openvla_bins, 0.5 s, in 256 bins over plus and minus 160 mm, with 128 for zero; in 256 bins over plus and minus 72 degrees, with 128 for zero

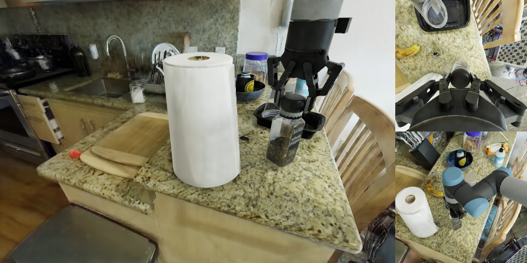R 208 -64 416, 3 86 52, 73 33 -60, 50. Camera 355, -3 -85 -52

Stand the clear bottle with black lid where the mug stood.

108 138 147 128 134 132 28
